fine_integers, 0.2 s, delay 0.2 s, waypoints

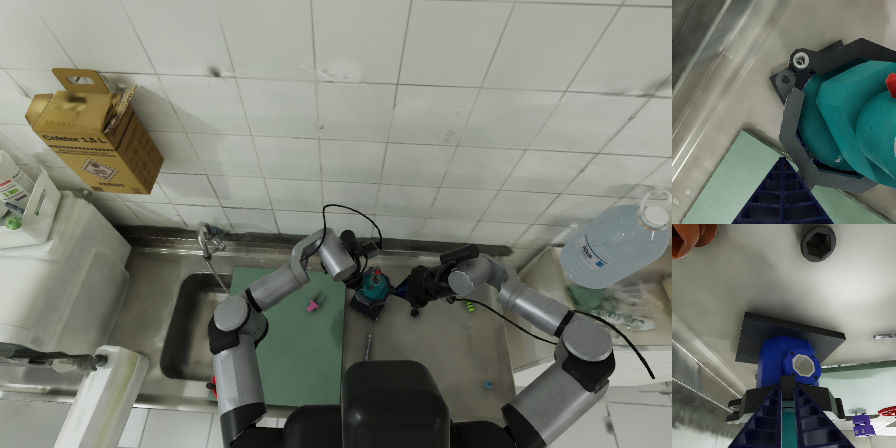R 408 -129 95, 12 48 -87, -97 24 0, 12. L 455 3 102, 15 -25 -96, -86 -50 0, 0. Camera 58 50 1170, 48 0 -88, -2 -100 -1
40772,-12864,9509,-16670,21249,4376,1203,45507,326,10188,25746,-14763,3827,0

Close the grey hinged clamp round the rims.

40844,-12565,9554,-16651,21169,4387,0,45719,-402,10345,25738,-14695,3834,0
